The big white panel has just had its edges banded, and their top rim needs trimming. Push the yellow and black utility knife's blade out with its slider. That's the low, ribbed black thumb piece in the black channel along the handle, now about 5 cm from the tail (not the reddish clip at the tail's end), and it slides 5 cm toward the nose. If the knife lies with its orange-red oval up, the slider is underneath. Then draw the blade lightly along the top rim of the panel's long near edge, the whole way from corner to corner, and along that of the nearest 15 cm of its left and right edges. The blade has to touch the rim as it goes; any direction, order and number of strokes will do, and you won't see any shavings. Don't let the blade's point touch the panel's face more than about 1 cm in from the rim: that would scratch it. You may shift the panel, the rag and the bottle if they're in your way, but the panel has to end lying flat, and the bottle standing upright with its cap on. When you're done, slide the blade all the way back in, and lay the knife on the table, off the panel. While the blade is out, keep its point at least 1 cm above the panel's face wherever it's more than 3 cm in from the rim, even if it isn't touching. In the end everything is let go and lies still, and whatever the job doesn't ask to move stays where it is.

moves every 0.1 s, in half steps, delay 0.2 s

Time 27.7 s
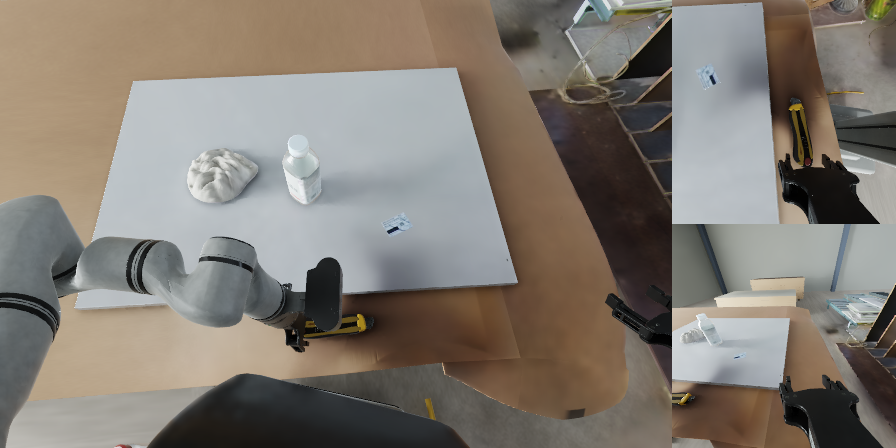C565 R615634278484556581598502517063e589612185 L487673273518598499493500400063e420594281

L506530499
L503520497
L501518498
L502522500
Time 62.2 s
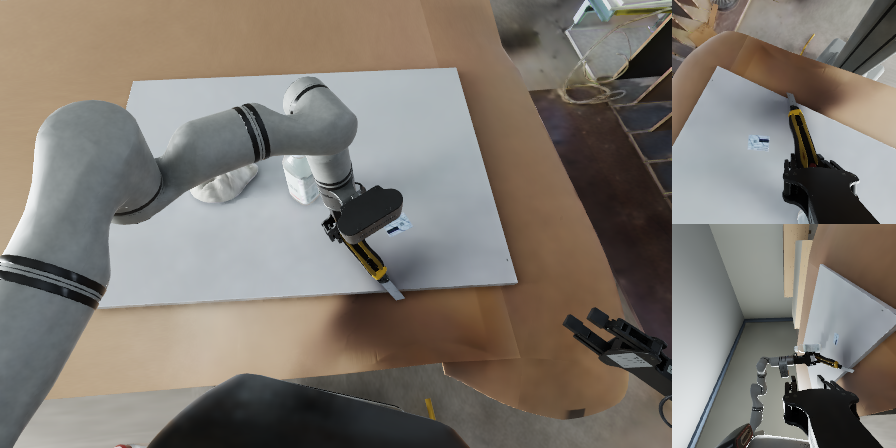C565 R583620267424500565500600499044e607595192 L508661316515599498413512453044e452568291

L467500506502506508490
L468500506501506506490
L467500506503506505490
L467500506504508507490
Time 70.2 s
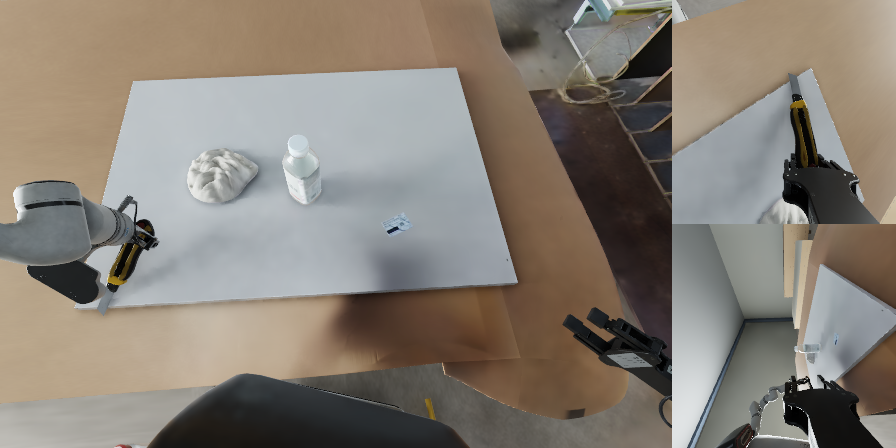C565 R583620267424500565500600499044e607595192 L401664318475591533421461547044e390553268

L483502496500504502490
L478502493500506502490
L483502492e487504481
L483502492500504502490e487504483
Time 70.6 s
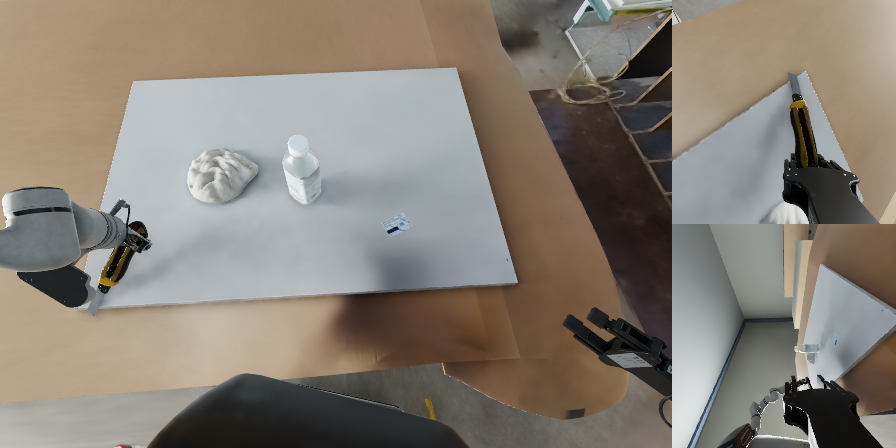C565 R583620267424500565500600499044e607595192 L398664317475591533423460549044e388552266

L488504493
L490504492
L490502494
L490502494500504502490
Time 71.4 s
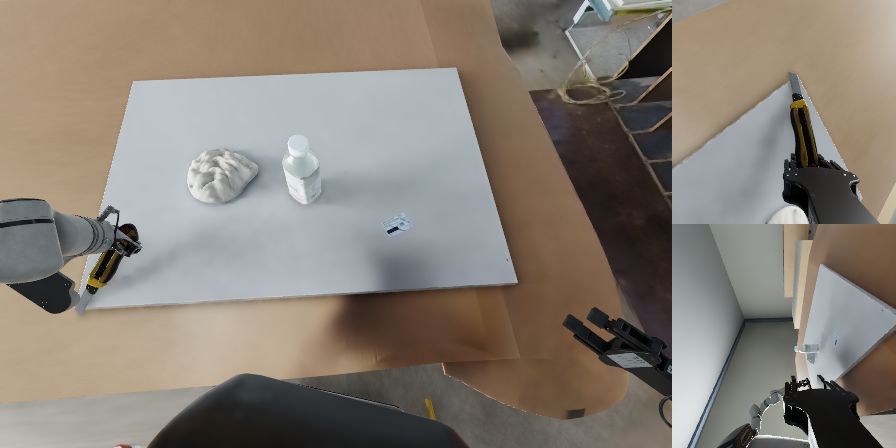C565 R583620267424500565500600499044e607595192 L393664316475590536425459552044e386552262

L494502493
L492502494500504502490
L494502493
L496502491500502500490
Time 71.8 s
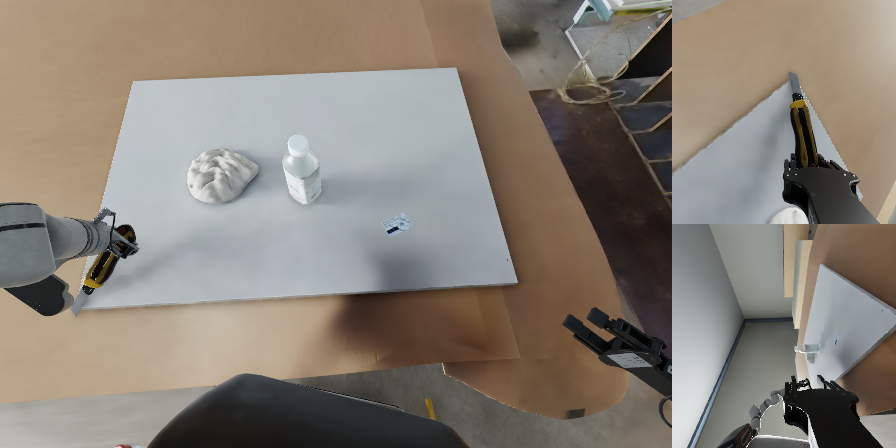C565 R583620267424500565500600499044e607595192 L392665316476590537427458554044e385551261

L498502492
L498502492500504498490
L500502492501506498490
L498502490502508500490
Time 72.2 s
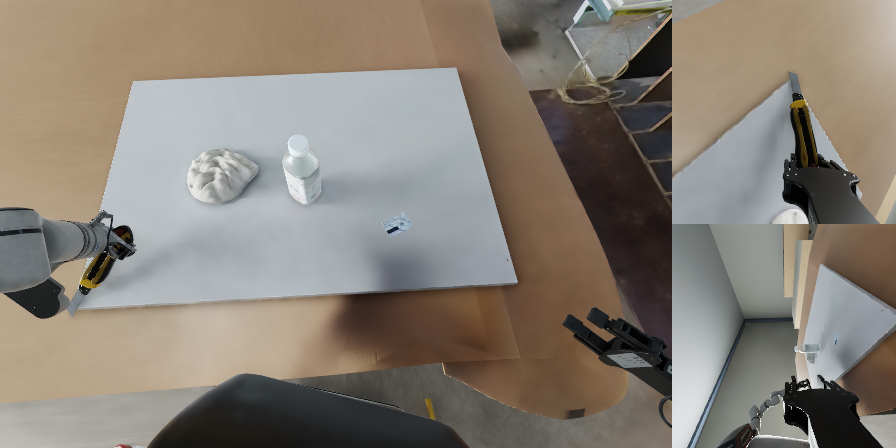C565 R583620267424500565500600499044e607595192 L391665315476590537428458555044e384551260

L499502488502508500490
L499502490501506498490
L500502492
L500502494
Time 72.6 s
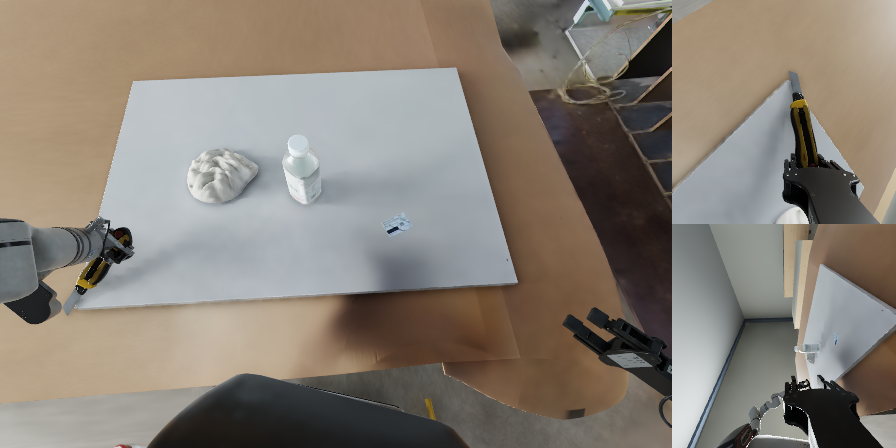C565 R583620267424500565500600499044e607595192 L390665314478589540432457559044e383550258

L501500496
L501500496
L501500496
L503502495
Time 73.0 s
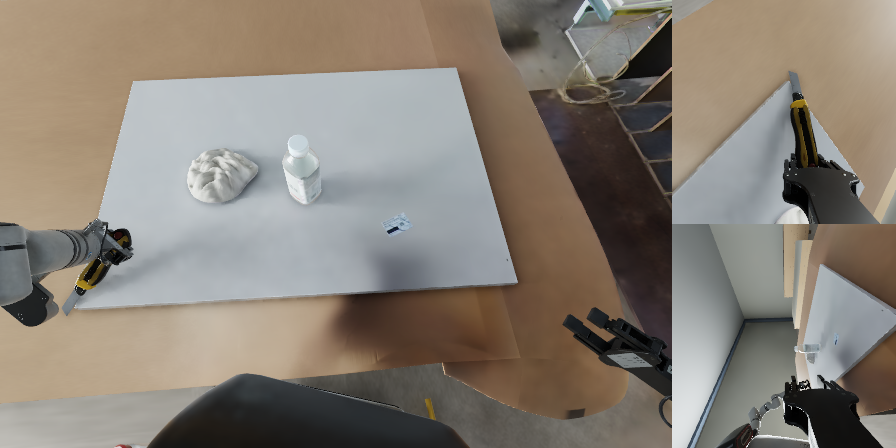C565 R583620267424500565500600499044e607595192 L390665314479589540432457560044e383550257

L501502496
hold
hold
hold
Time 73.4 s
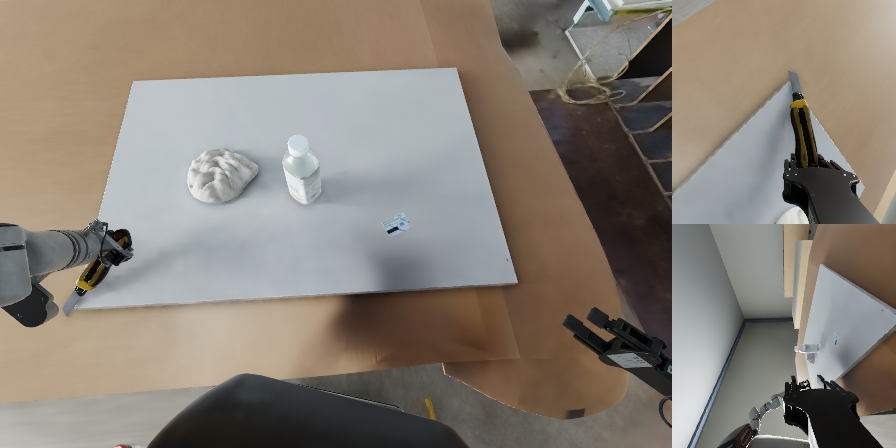C565 R583620267424500565500600499044e607595192 L390665314479589540432458559044e383549257

hold
L500500500496504491490
L500500502489508482490
L501498504487508474490
L503494512489508472490
L502492516491504471490e486510479
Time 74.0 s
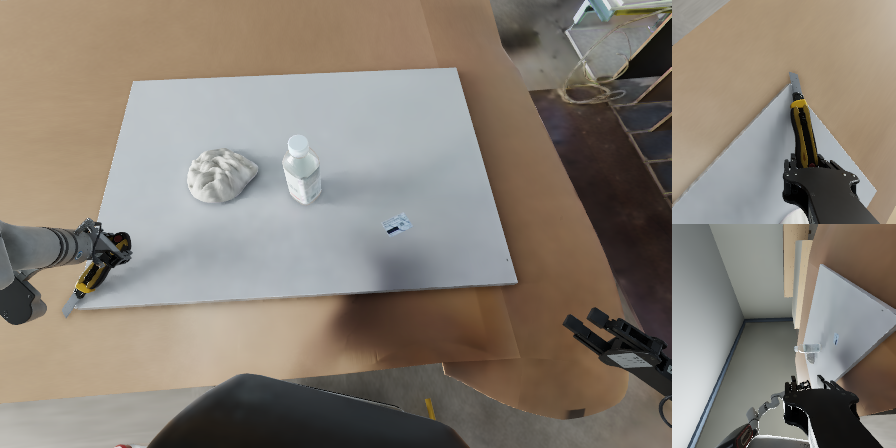C565 R583620267424500565500600499044e607595192 L390666312488593535432467565043e384546256

L502492516490504469490e471538466
L504496516494502475490e474540470
L510500516499500480490e483534482
L510502524503502489490
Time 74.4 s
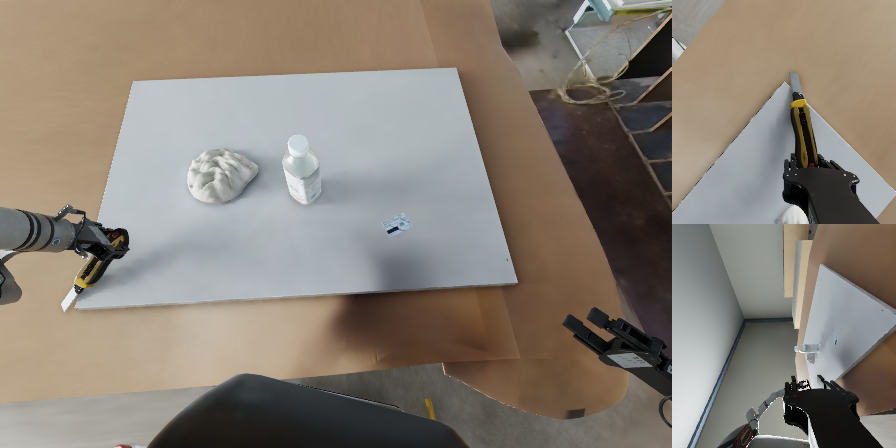C565 R583620267424500565500600499044e607595192 L389665314503596529433481571043e383545255

L511502528505506495490
L512498532505508495490
L510500531503508497490
L508500531503506497490
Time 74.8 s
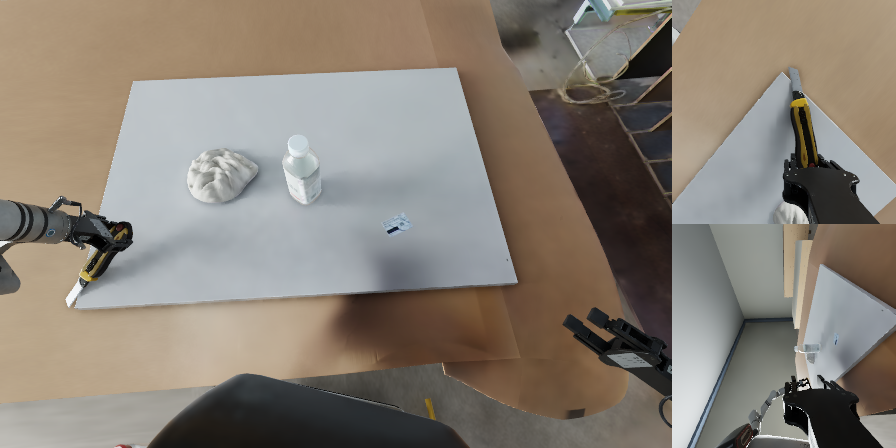C565 R583620267424500565500600499044e607595192 L391665319511595530433484573044e381551253

L510498532503510497490
L511498534505510497490
L510500522503506497490
L510500522503506497490
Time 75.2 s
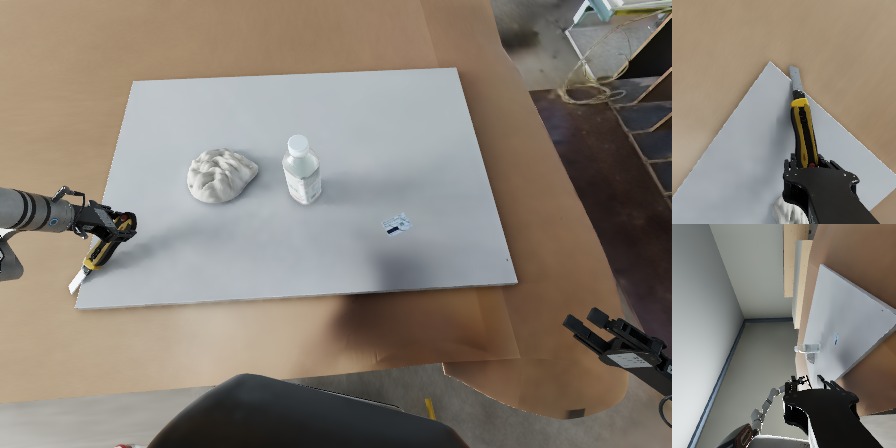C565 R583620267424500565500600499044e607595192 L391665324514594531437484576043e381555255

L514498530504510499490
L515496533506512499490
L514496530506512499490
L512498530505512497490
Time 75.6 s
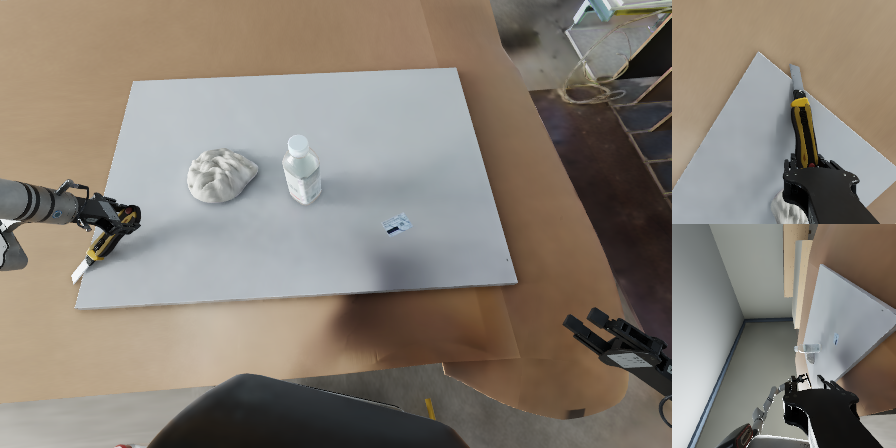C565 R583620267424500565500600499044e607595192 L393665329516593532440483578043e382559257

L516498531505514497490
L519498532506514499490
L517498525504512499490
L515498525506514499490
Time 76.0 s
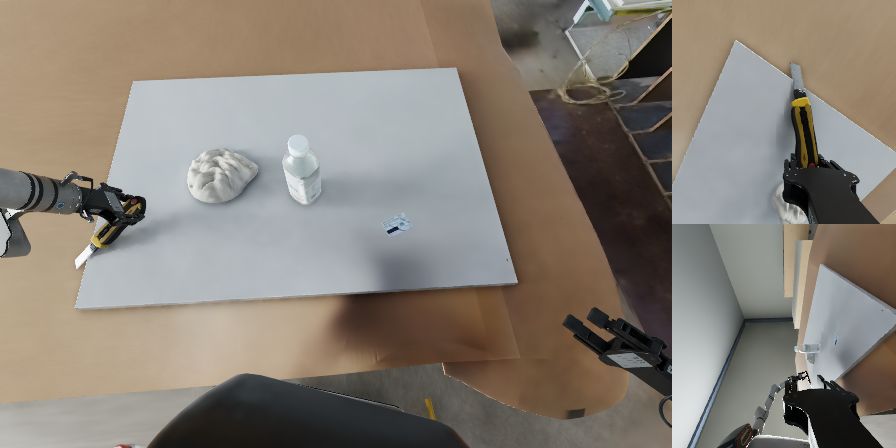C565 R583620267424500565500600499044e607595192 L394665334520592534447481583044e383563259

L516498529508518498490
L518498530510518498490
L516498521505510497490
L517500518508514498490
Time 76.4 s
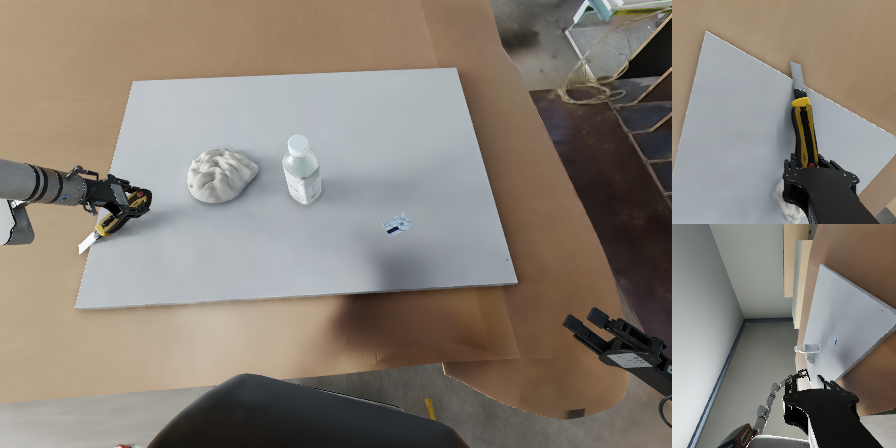C565 R583620267424500565500600499044e607595192 L396665339524591535456478587044e384567262

L521498526512522499490
L519498524510520498490
L512486514506510499490
L510474506
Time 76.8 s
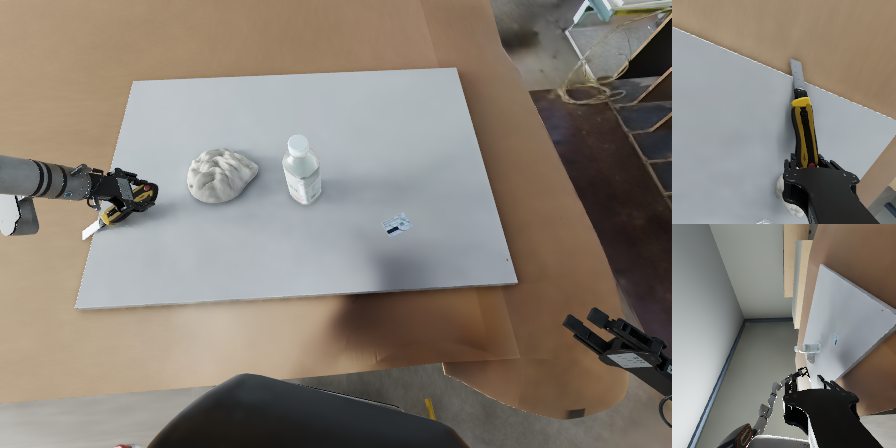C565 R583620267424500565500600499044e607595192 L398665343528588537466473590044e385570263

L501466504
L497466505
L501466504
L503474503
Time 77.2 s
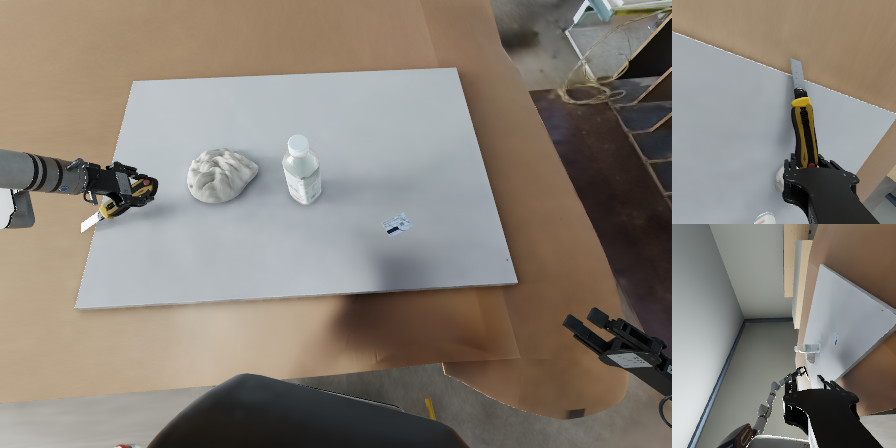C565 R583620267424500565500600499044e607595192 L400661344530588538468471590043e385569263

L503472503
L503470503
L501466504
L503466505
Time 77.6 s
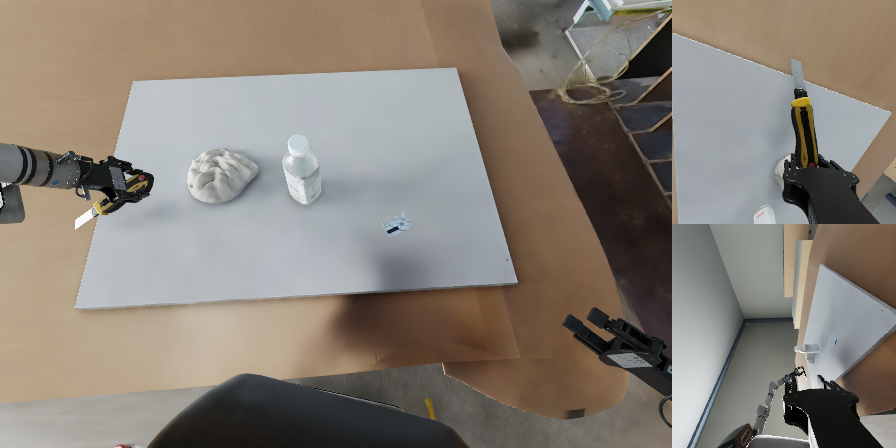C565 R583620267424500565500600499044e607595192 L400656344530588538468472591043e385565262

L505464505
L503472505
L503484503e500502500
L503494503
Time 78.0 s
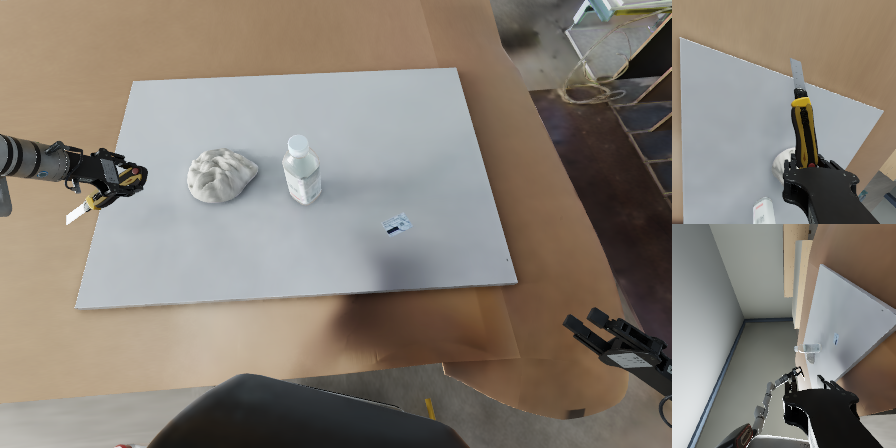C565 R583620267424500565500600499044e607595192 L399650344529588538468472590043e384562262

hold
hold
hold
hold
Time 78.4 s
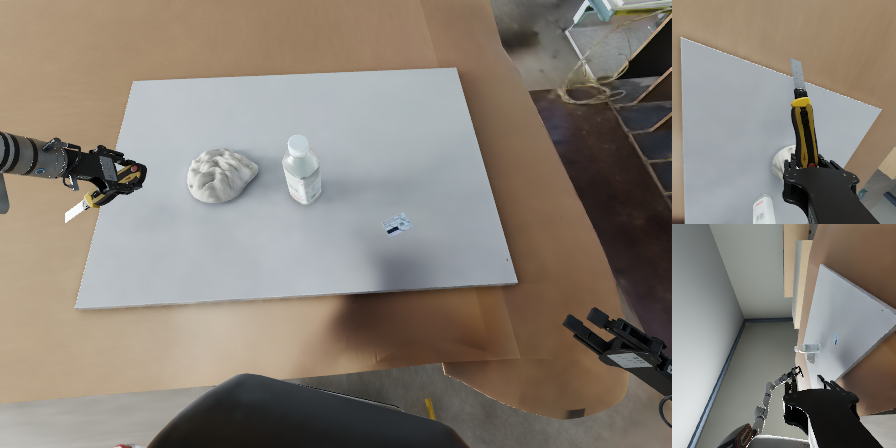C565 R583620267424500565500600499044e607595192 L400649344530588538469471590043e384562262

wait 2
L516496500500506498490e503500505
L557486498500524498490e510498516
L616470493502550500490e518496529
L664452481506574500490e526492537
L694436461510594499490e534486545
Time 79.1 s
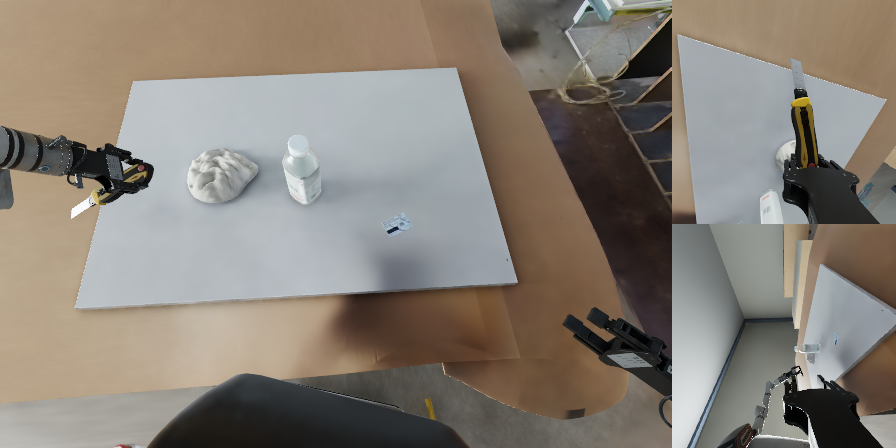C565 R583620267424500565500600499044e607595192 L407647343534588534478472594043e386562264

L700426435513610503490e544480553
L690418411516620506490e553474555
L664414390521626509490e559470553
L626418379524630513490e561466546
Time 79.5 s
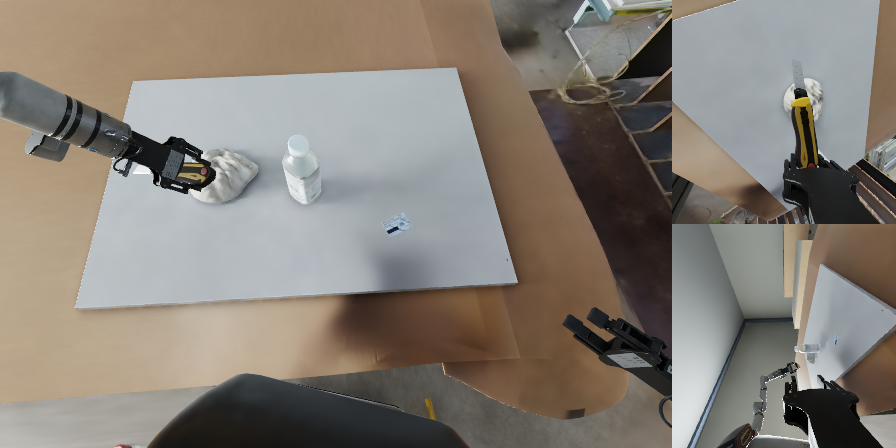C565 R583620267424500565500600499044e607595192 L444635333549587510543466583043e393559272

L587426381524628514490e565462543
L553432392525620516490e565460535
L522440410525610518490e560460526
L503450431524598521490e556462519
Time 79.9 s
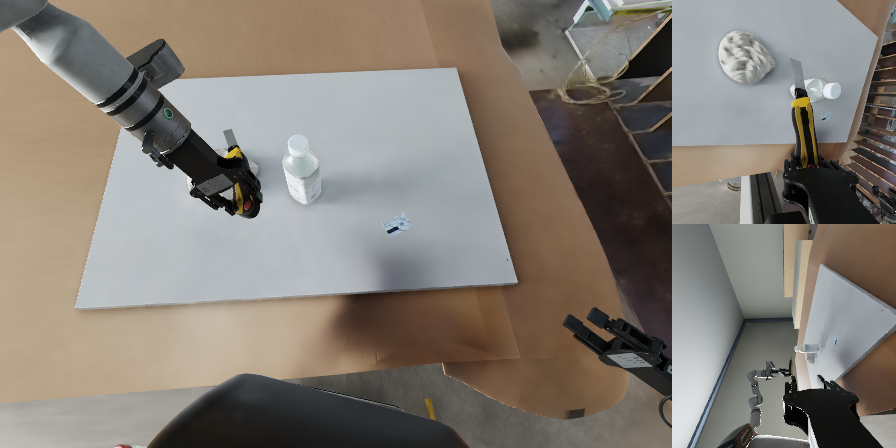C565 R583620267424500565500600499044e607595192 L467619309537591484593464511043e405552281

L492458451519580520490e549466512
L490468468514560515490e535474508
L492480484508534508490e519484503
L497492495505514503490e506494500
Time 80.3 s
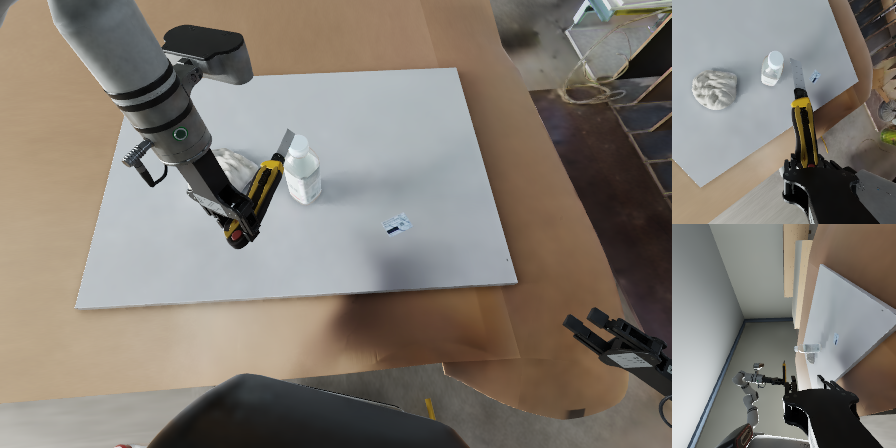C565 R583620267424500565500600499044e607595192 L468610296512597481583479448043e415545285

hold
hold
hold
hold
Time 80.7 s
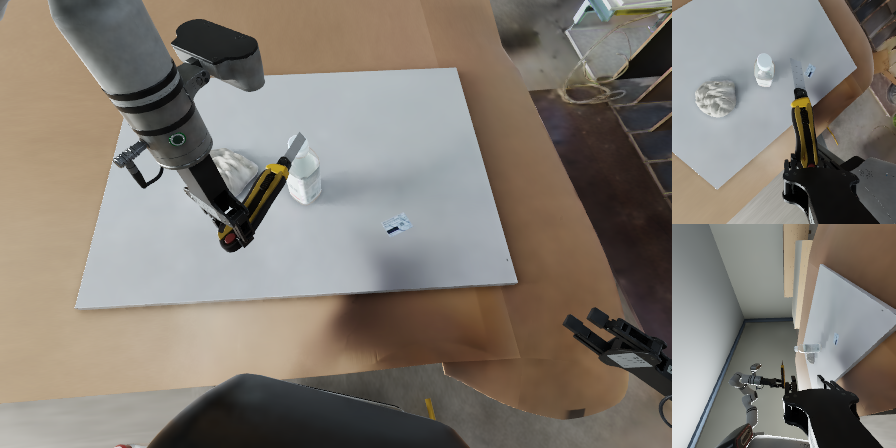C565 R583620267424500565500600499044e607595192 L467608294508598483578483440043e417544285

L505508505500506500490e507506504
L520532514502514501490e527520516
L541564523503524505490e552540528
L560590524506534507490e574558533
L571608519508542508490e590570531
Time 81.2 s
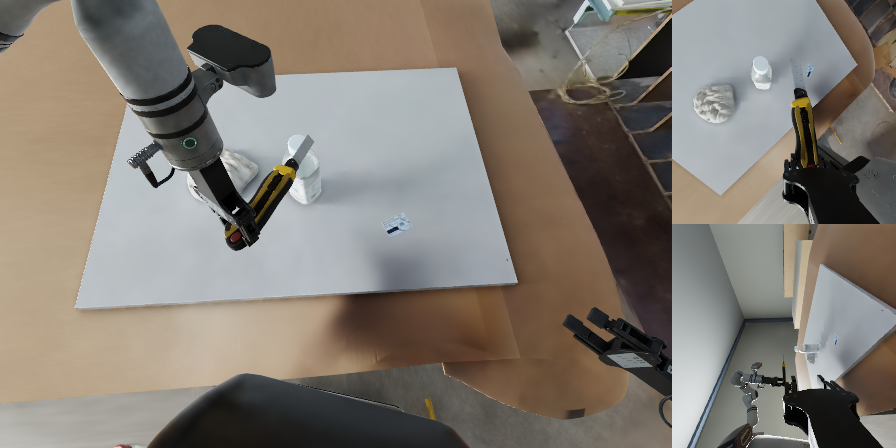C565 R583620267424500565500600499044e607595192 L469612297506599484573485434043e421547287

L577616509509546510490e598574521
L575614502509548512490e601572509
L568602493509546510490e590566498
L555580488508538508490e570552492
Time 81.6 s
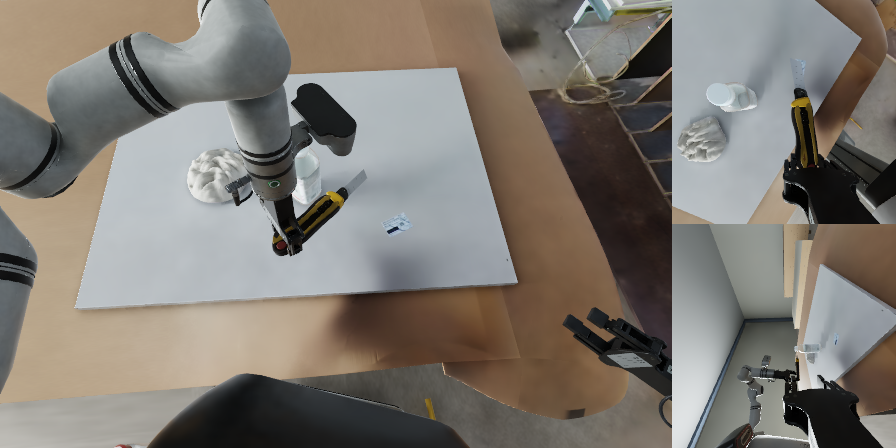C565 R583620267424500565500600499044e607595192 L483634301496599490551494414043e437560292

L534548489505524505490e544532493
L515518494502510501490e517514496
L502504500
hold
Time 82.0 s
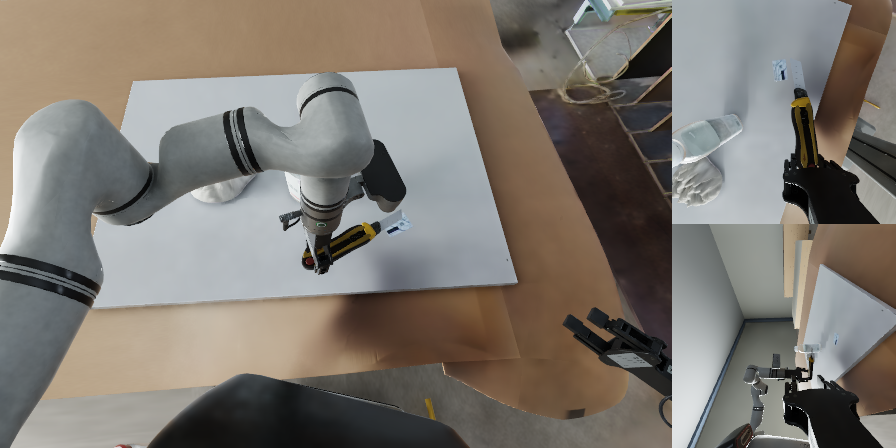C565 R583620267424500565500600499044e607595192 L492647299489599496531500405043e450569291

hold
hold
R497506505e501504510
R486522516e494512510
R469542531498500500500e488522509
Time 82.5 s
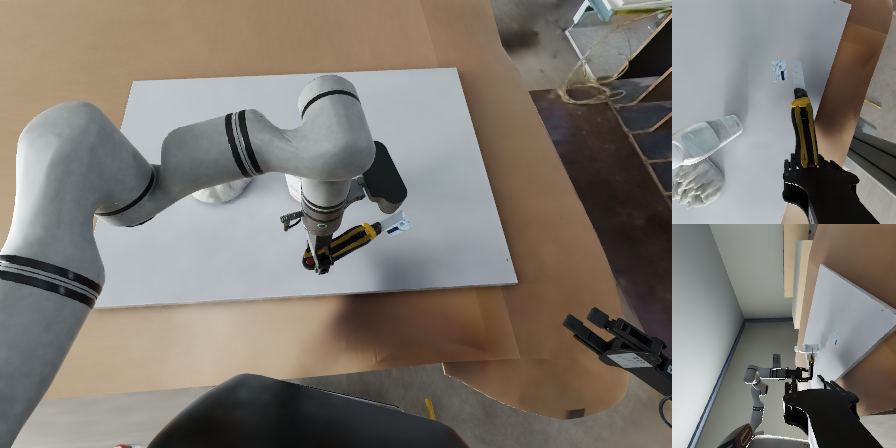C565 R583621267424500565500600500044e606596192 L492647299489599497531500405043e450569291

R449560544496502501500e481532505
R429570553496504501500e471540501
R414574559e465546501
R402574560496504501500e462548504
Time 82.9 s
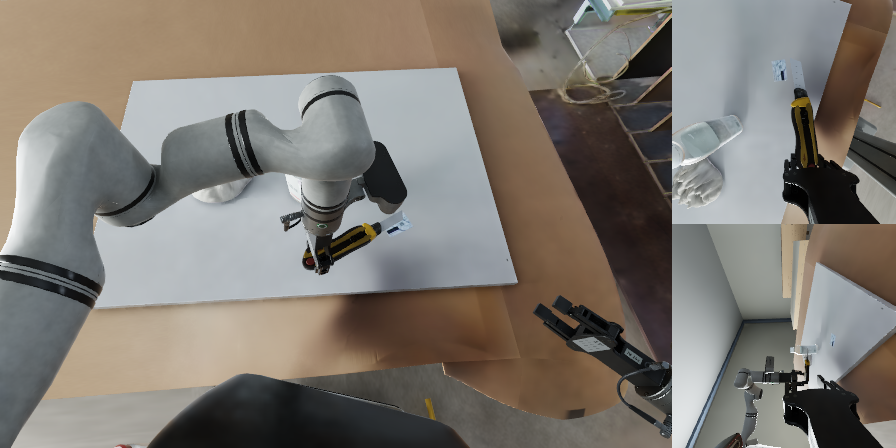C565 R576630274425501566500600498044e604600193 L492647299489599497530500405043e450569291

R388564563498504500500e457546503
R383550561500506500500e453546502
R385536558502506501500e453542502
R390522553504506501500e454538505
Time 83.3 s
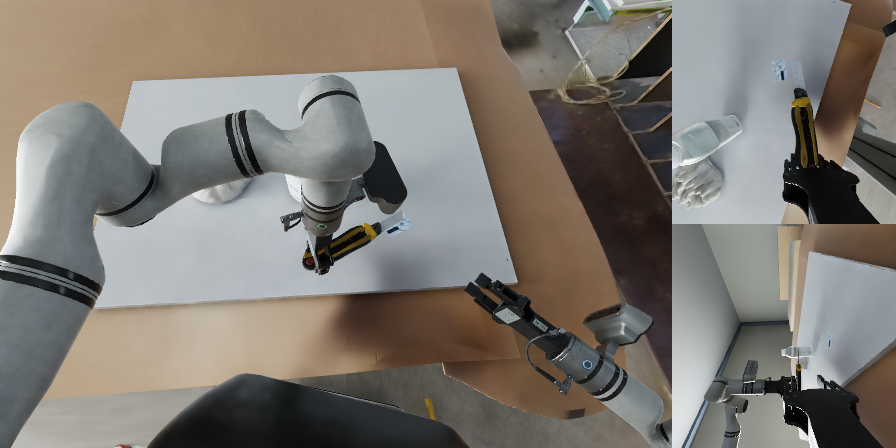C565 R556643287427502568500600497044e596609194 L492647299489599497530500405043e450569291

R400508546504506501500e458532505
R419498537504506501500e464526503
R439498528e470520503
R463496518e482512502
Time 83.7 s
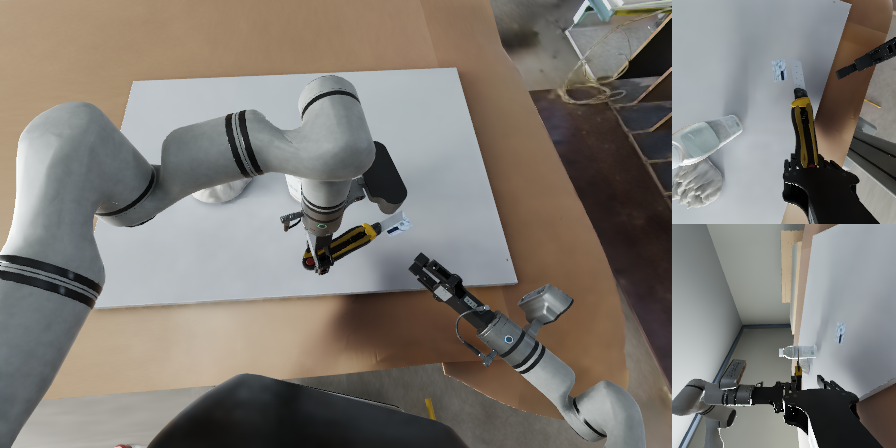C565 R535647297430500571500600500044e588616195 L492647299489599497530500405043e450569291

R485498506e492504502
hold
hold
hold
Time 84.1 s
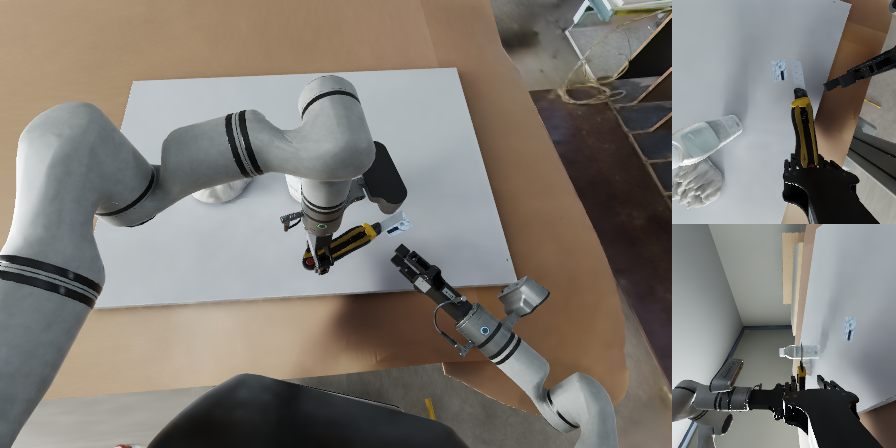C565 R529646300431500572500600500044e584618195 L492647299489599497530500405043e450569291

hold
R484502517500502502495
R468504535500502502495
R457504542500500500495
R457502544500500500495
R457500544
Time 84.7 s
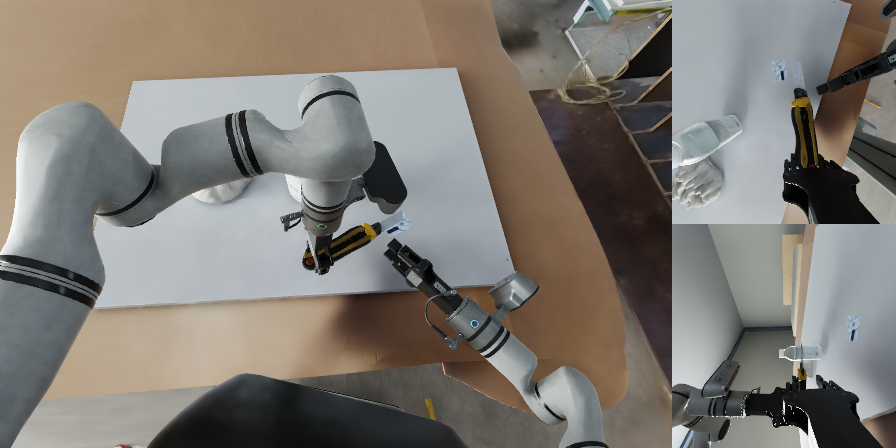C565 R525647304431499573499600500039e582620198 L492647299489599497530500405043e450569291

R457498542
R473498525502498500495
R490500509502498500495
R500500502500500500495
